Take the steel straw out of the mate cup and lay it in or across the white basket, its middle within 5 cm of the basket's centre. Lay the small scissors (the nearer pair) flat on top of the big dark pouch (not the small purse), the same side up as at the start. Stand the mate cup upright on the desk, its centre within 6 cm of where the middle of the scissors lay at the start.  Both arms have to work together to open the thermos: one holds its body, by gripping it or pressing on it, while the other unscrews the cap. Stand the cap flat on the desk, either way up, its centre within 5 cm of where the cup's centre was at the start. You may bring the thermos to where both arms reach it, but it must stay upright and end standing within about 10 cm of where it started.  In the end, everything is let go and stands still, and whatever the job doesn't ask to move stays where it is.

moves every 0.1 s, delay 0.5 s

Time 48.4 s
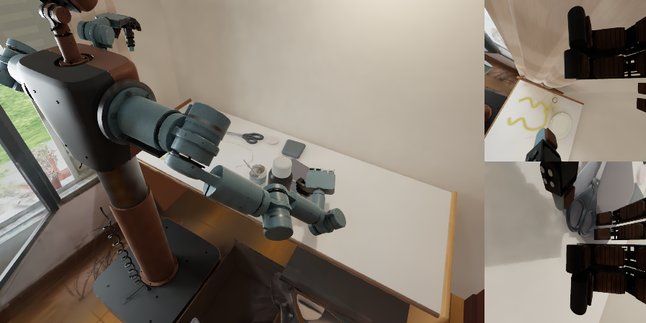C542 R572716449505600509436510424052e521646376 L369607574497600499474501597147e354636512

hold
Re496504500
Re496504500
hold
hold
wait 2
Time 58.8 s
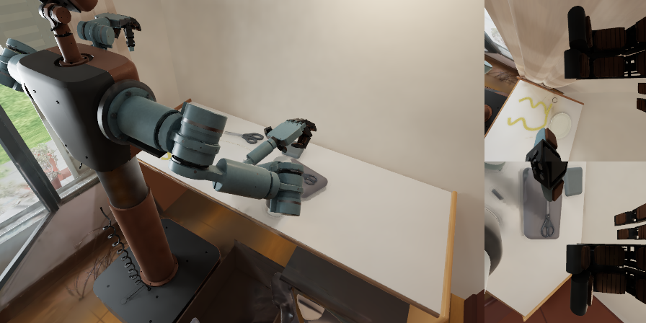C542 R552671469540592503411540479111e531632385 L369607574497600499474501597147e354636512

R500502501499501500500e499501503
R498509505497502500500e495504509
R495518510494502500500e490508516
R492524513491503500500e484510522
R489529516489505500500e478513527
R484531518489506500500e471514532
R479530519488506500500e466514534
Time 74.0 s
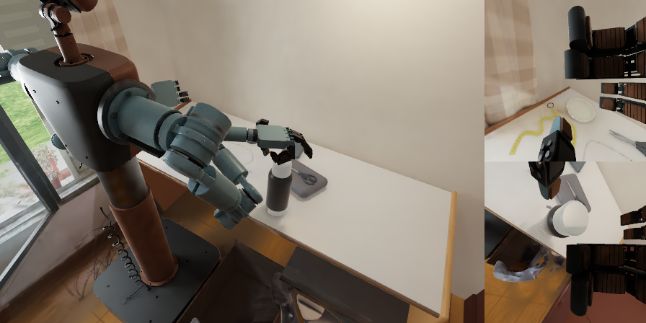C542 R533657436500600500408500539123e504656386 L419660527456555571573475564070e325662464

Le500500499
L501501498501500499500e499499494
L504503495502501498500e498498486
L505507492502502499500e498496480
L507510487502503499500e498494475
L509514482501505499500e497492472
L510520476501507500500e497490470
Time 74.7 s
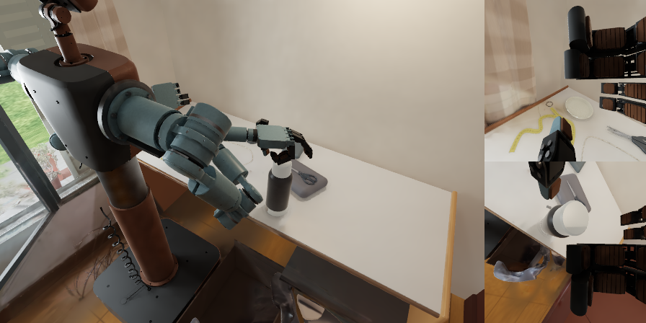C542 R533657436500600500408500539123e504656386 L420660526457554572573473563070e324661460

L512524469500509501500e497488469
L512530463499512504500e498486470
L511532457497513504500e497486474
L509533455497513505500e498486476
L508532454494512504500e499487479
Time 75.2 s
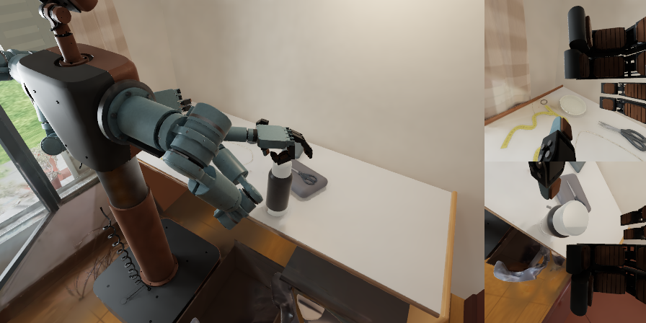C542 R533657436500600500408500539123e504656386 L424665518465553577576469556070e323658449

L505528458494511504500e499488483
L502521467496508503500e499491487
L500513480498505502500e500494492
L500506492e500498497
hold
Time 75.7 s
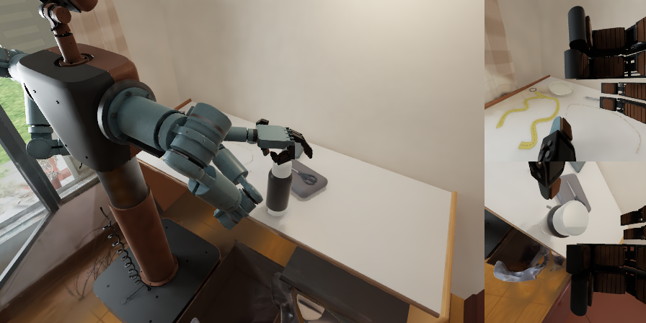C542 R533657436500600500408500539123e504656386 L431682494482556581591478536070e322651435

hold
hold
hold
L499509506e501504505
L495525518e501511514
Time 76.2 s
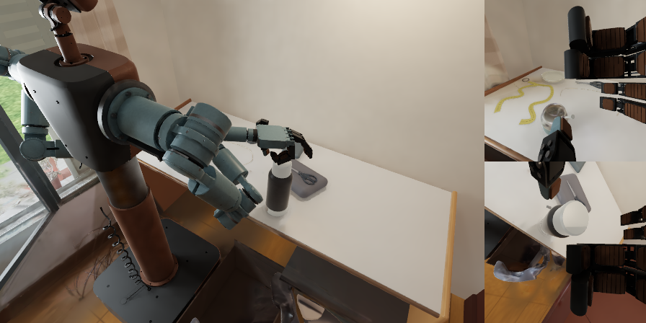C542 R533657436500600500408500539123e504656386 L431687486486558580593481530070e321649432

L493527522e501512516
L496513512e501506508
L499503503
hold
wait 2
L500500500500500500495
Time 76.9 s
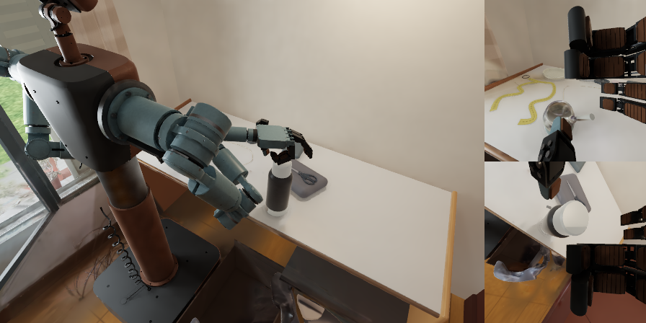C542 R533657436500600500408500539123e504656386 L429696493485559580593482531071e322651436

L500500500500500500495
L500500500500500500493
L500500500500500500493
L500500500500500500493
L500500500500500500493
L500500500500500500493
L500500500500500500493
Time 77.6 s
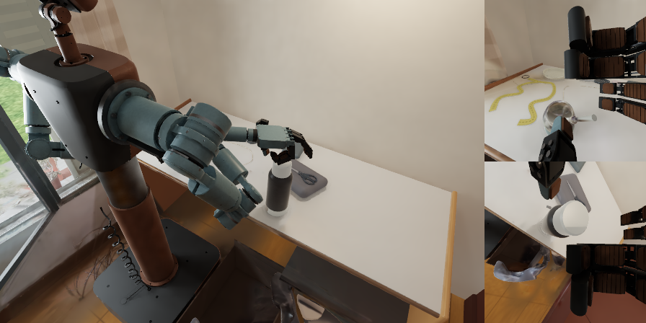C542 R533657436500600500408500539123e504656386 L429696492485559580593482531064e322652436

L500500500500500500493
L500500500500500500493
L500500500500500500493
L500500500500500500493
L500500500500500500493
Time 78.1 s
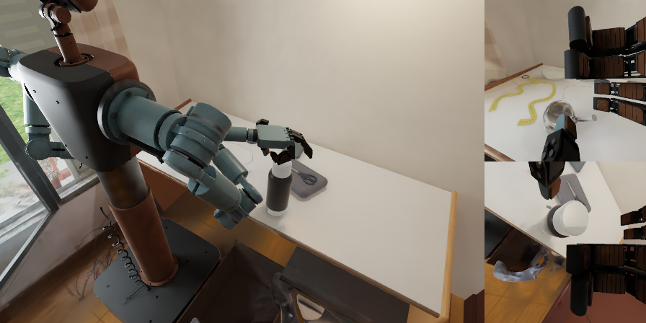C542 R533657436500600500408500539123e504656386 L429696492485559580593482531046e322652436

L500500500500500500493
L500500500500500500493
L500500500500500500493
L500500500500500500493
L500500500500500500493
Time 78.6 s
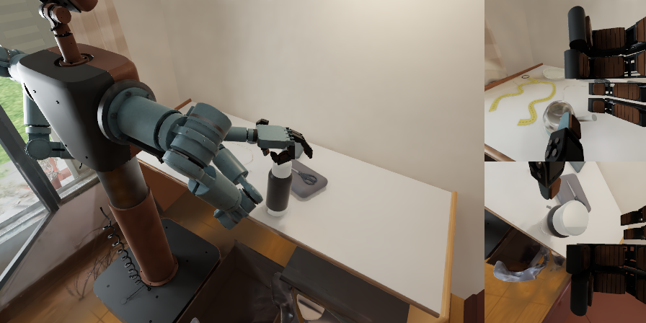C542 R533657436500600500408500539123e504656386 L429696492485559580593482531028e322652436

L500500500500500500495
L500500500500500500495
L500500500500500500495
hold
hold
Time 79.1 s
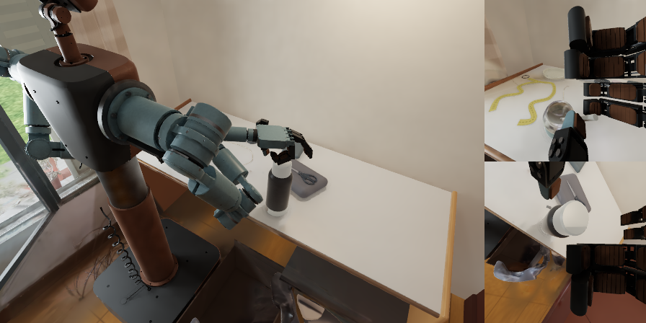C542 R533657436500600500408500539123e504656386 L429696492485559580593482531010e322652436

hold
hold
hold
hold
hold
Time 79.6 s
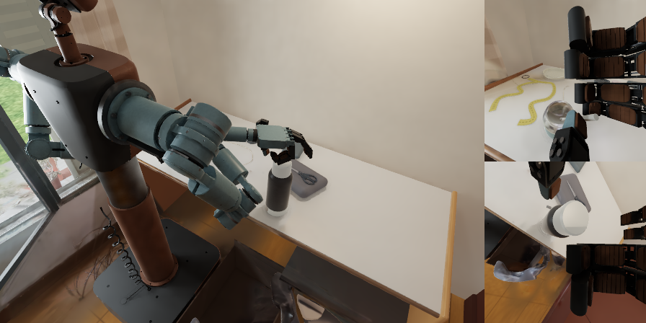C542 R533657436500600500408500539123e504656386 L429696492485559580593482531002e322651436

hold
L501497499e501499499
L503488497500501499500e501497496
L505478494e501495493
L505471493500501498500e501493491
L504468494e501491489
L501470496e502490489
L498472498501500501500e502491489
L496478500501499502500e501492491
L496484501e501493493
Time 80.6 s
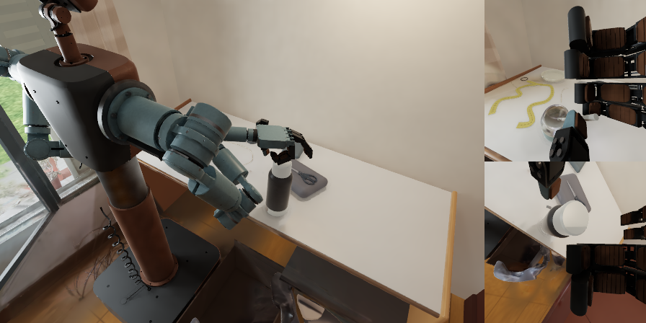C542 R533657436500600500408500539123e504656386 L431687491488559580593480529002e322650434

L497490501501499501500e501495495
L499496501e500498498
hold
hold
hold
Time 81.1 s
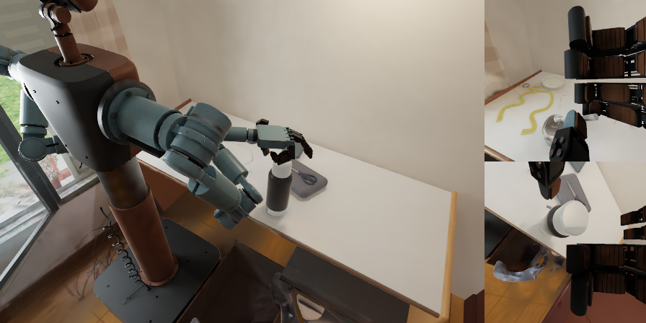C542 R533657436500600500408500539123e504656386 L430674489486558580594481530002e323646429

hold
L501500505502500501500e502501502
L504501519509503503500e510506509
L508501537518506507500e519511519
L510502552524508511500e527514528
L510501564527509514500e534513535
L507500570526509517500e537510540
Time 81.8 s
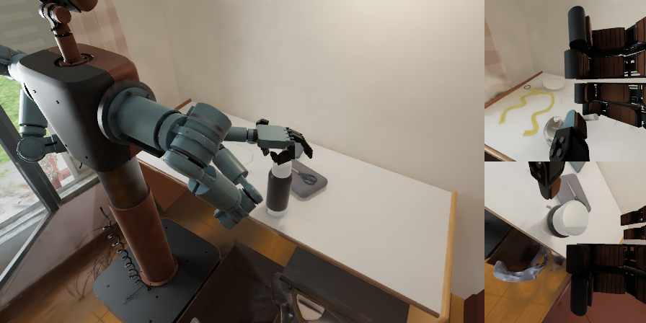C542 R533657436500600500408500539123e504656386 L430674491486555582594482528002e326647431

L502499572524508519500e539505543
L497497570520507519500e537500542
L493496562514505517500e534495539
L491495550509504514500e528492534
L492495536505503510500e521492526
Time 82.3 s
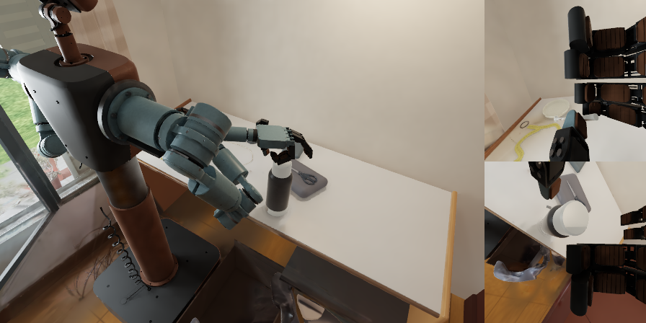C542 R533657436500600500408500539123e504656386 L434676517492515599600496508002e338650443

L495496521502502506500e513494515
L498498508e505497506
L499499502
hold
hold
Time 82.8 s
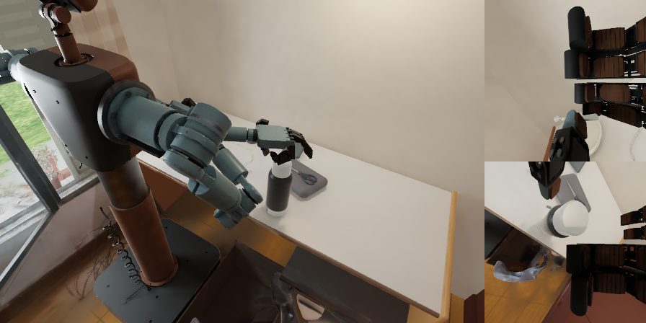C542 R533657436500600500408500539123e504656386 L430675546503490599597525500002e353650461

hold
L501502501e500500500
L501508505e501500503
L500517511500500501500e502500508
L500524517499500502500e503500514
L499529521499500503500e504500518
L498532523498500502500e505499521
